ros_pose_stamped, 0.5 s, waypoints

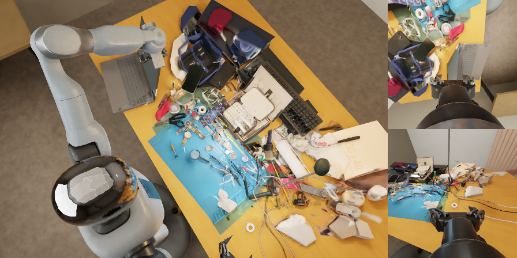R 300 -331 113, 78 22 -58, 25 -97 -3, 103. L 409 568 230, 8 37 -92, -98 22 1, 82. Camera 154 -192 1352, 19 30 -94, 84 -53 0
right_pose: {position: {x: 0.2999, y: -0.3306, z: 0.1125}, orientation: {x: -0.883, y: -0.104, z: -0.452, w: 0.070}}
right_gripper: {position: 0.1032}
left_pose: {position: {x: 0.4087, y: 0.5684, z: 0.2296}, orientation: {x: -0.613, y: 0.765, z: 0.125, w: 0.149}}
left_gripper: {position: 0.0820}

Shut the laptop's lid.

left_pose: {position: {x: 0.4108, y: 0.5729, z: 0.2293}, orientation: {x: -0.614, y: 0.765, z: 0.123, w: 0.152}}
left_gripper: {position: 0.0829}
